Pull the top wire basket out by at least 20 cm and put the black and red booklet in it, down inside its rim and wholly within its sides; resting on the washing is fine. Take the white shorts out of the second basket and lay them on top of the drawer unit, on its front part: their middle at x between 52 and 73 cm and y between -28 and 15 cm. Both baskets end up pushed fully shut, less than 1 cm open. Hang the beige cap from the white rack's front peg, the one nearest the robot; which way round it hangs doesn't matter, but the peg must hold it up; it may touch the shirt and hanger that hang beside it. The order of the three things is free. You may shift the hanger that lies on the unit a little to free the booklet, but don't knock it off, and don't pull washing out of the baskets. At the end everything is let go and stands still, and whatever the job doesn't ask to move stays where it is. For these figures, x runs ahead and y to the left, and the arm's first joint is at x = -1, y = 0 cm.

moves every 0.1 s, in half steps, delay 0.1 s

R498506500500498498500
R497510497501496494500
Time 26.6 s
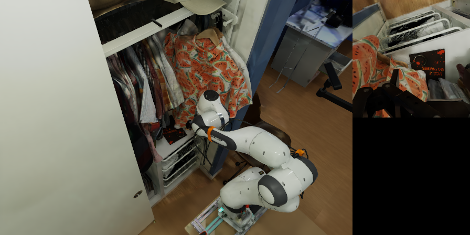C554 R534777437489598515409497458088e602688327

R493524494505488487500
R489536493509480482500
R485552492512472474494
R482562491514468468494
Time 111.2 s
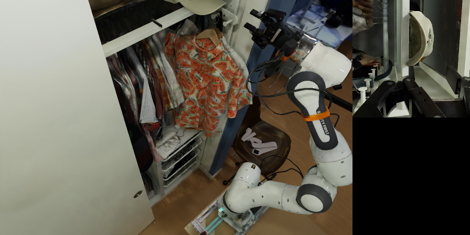C554 R564604438421483559511402486049e638705327

R468494507494490509500
R468498503494490507500
R468500503494488507500
R470500503495490505500
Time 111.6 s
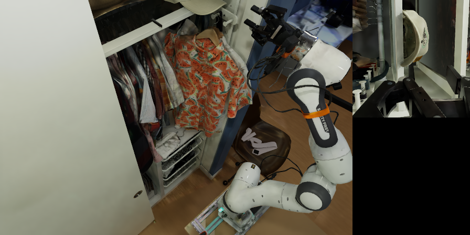C554 R563602439421481558514402487049e637704329

R478500505497494503500
R489498503
hold
R504498499
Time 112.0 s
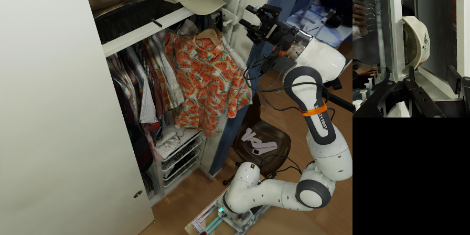C554 R559602440419481556516402489049e637704331

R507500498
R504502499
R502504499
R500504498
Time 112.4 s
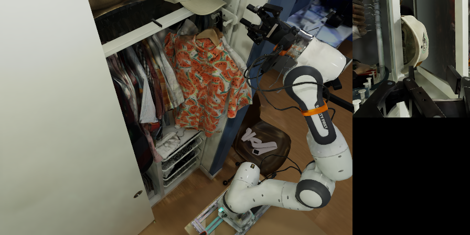C554 R560601440419480556516402489049e636703331

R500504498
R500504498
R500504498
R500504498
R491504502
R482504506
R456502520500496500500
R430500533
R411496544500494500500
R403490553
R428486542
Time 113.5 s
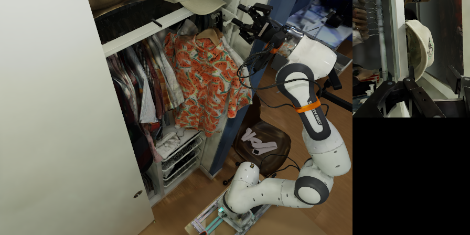C554 R551603443418482554516402491049e634701334

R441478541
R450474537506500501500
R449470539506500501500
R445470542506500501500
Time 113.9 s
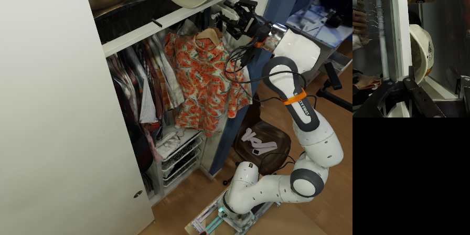C554 R541602448417482553516402493049e630697340

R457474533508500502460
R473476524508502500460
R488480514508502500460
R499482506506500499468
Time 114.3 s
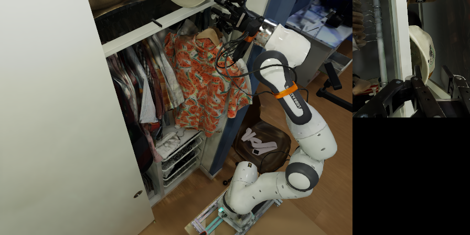C554 R535601452417482553516402492025e626694344

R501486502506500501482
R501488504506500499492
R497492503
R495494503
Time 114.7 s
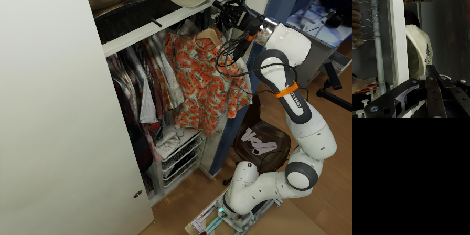C554 R536599453417481553516402491001e625694344

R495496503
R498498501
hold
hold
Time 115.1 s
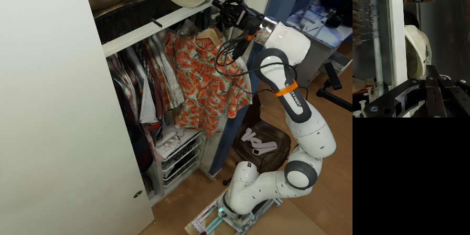C554 R535599453417481553516402489001e625694345

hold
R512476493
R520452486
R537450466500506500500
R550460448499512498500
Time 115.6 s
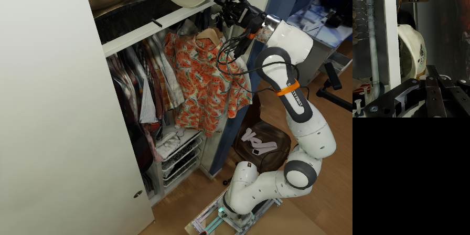C554 R537595452418479552517402488001e624694345

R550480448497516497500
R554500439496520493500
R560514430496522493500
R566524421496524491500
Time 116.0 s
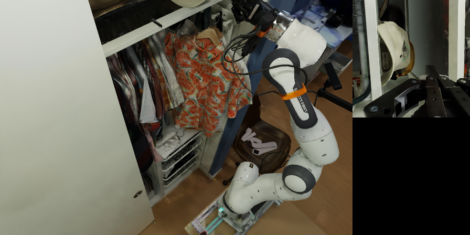C554 R544587445422476557517403484001e623693340

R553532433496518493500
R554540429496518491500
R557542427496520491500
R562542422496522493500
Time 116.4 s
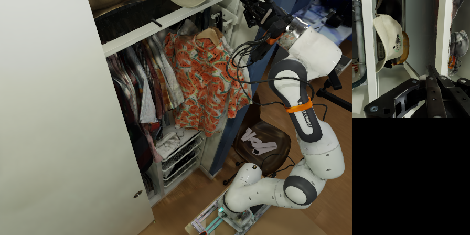C554 R553585437427476564515403480001e624695330

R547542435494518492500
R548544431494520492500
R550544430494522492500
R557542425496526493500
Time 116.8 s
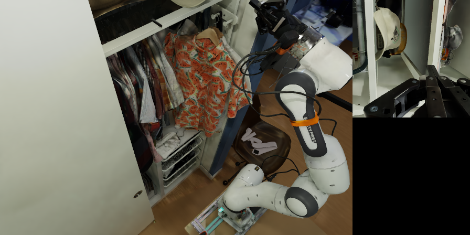C554 R561585428432476570512403478001e625699320

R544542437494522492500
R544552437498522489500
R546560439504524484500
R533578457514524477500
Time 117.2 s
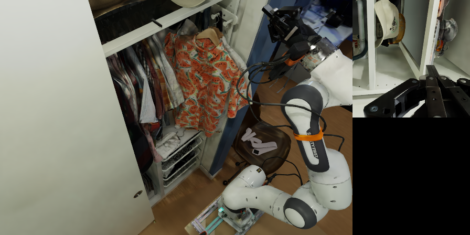C554 R569586419439476575507404475001e624703312

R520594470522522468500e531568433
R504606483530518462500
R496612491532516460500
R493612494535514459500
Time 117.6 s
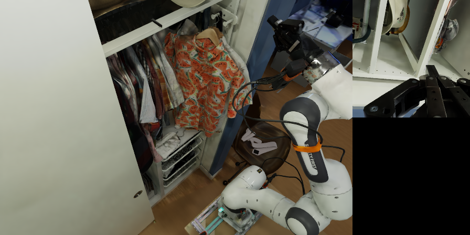C554 R573593416443474578492407463001e628709305

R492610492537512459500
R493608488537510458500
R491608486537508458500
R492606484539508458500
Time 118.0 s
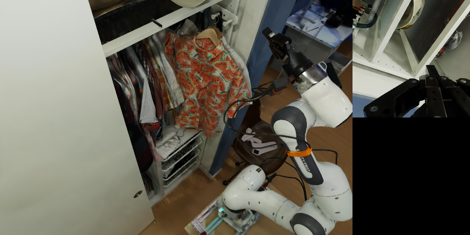C554 R573604418444471577472419449001e634716304

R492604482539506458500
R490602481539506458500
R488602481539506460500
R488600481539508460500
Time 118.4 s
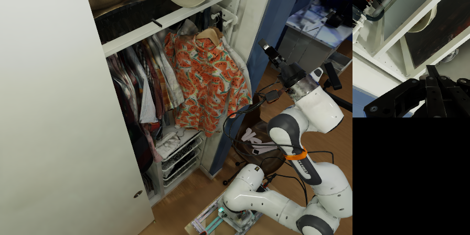C554 R574616419441469575454437437001e643724306

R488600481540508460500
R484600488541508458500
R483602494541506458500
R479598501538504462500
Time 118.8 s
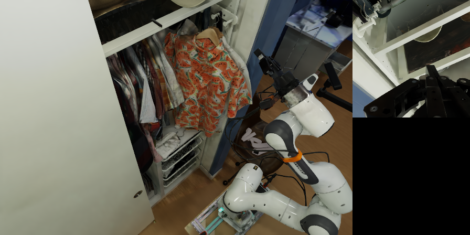C554 R574627421439467572440460431001e650732309

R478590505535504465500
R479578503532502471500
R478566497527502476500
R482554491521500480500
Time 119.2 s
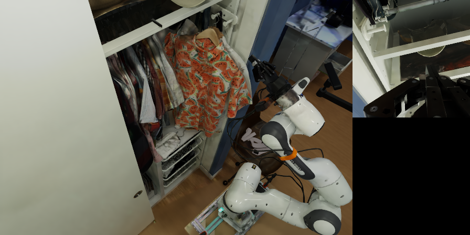C554 R572638427436466569433481428001e656738315

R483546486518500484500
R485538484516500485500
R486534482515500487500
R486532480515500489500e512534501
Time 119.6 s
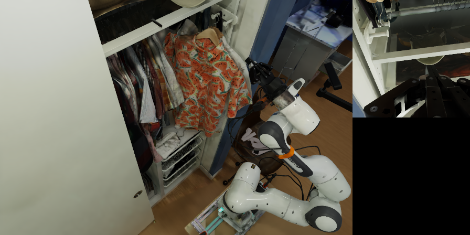C554 R571642430434467568431491428001e658740318

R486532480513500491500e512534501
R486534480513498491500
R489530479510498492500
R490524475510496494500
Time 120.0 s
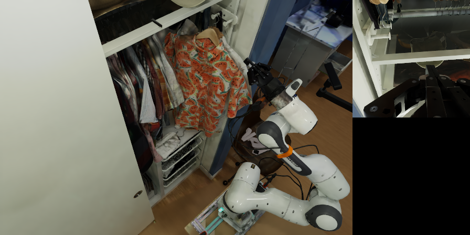C554 R571645432434467568429497429001e659740319

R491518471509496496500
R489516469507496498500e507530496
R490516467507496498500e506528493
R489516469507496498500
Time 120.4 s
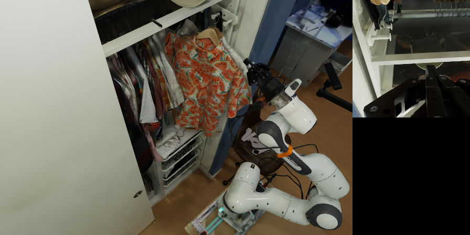C554 R571646432434467567429499429001e659741320

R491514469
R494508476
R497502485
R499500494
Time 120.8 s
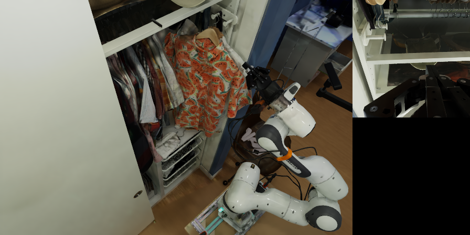C554 R570648428432465565430502428001e660744319

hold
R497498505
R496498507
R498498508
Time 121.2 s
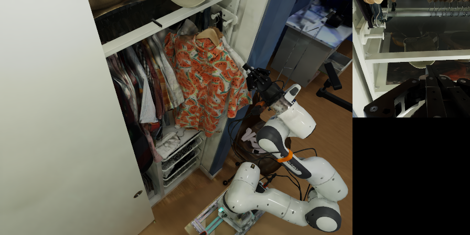C554 R570648427432465564431502428001e660746319

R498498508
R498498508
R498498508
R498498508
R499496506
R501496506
